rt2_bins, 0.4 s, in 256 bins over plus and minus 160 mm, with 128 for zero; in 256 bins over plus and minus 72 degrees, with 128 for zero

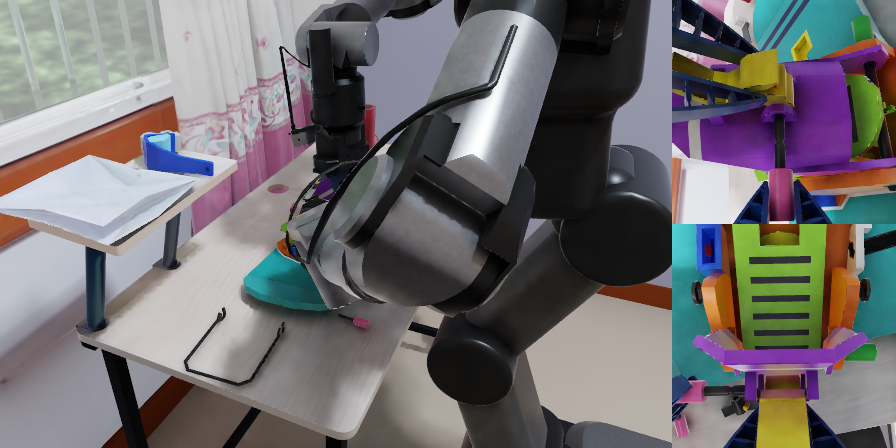R 272 4 138, -8 2 -100, -23 -97 0, 20. L 292 66 113, 39 -83 -39, -56 13 -82, 12. Camera -64 816 601, 35 -79 -50, -91 -41 0

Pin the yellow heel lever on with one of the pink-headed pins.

0 127 128 128 128 128 128 219 126 123 128 128 128 128 255
